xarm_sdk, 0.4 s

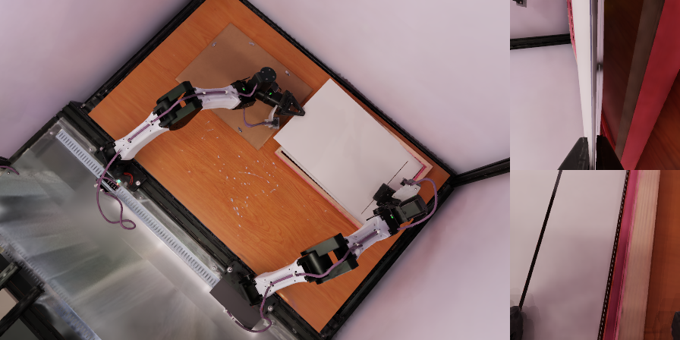R 562 -469 29, 63 2 -77, 14 -99 8, 85. L 554 -40 52, 30 -93 -23, -1 24 -97, 3. Camera 110 -227 1357, 14 13 -98, 67 -74 0
right.set_servo_cartesian([562.0, -469.1, 28.7, 173.9, -39.0, 11.8])
right.set_gripper_position(832)
left.set_servo_cartesian([554.5, -39.6, 52.1, -103.6, 3.7, -163.0])
left.set_gripper_position(32)

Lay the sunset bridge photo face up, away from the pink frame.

right.set_servo_cartesian([560.5, -468.7, 23.5, 174.2, -38.2, 11.2])
right.set_gripper_position(841)
left.set_servo_cartesian([557.8, -26.6, 87.2, -102.1, 1.7, -162.9])
left.set_gripper_position(0)
